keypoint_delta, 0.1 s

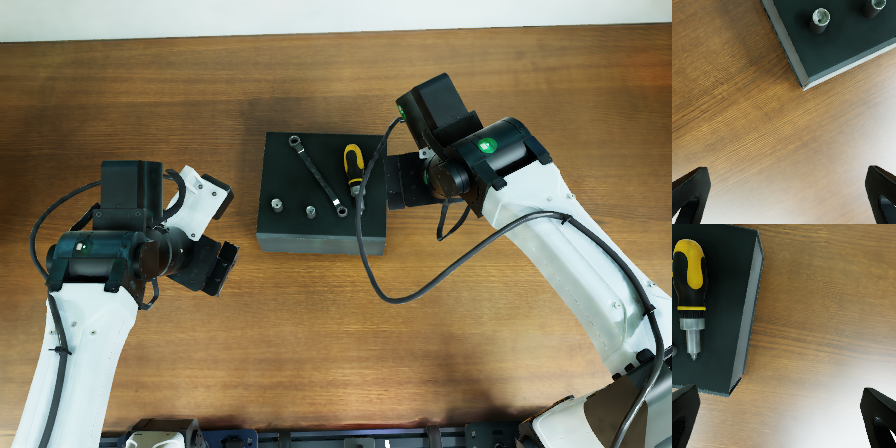R 122 698 324, -3 93 36, 99 -1 12, 89. L -187 717 236, 19 91 36, 89 -1 -46, 90. Camera 896, -1 94 35, 100 1 0

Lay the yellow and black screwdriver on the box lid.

R503505496495502492503504497 L500500500504500498496500502
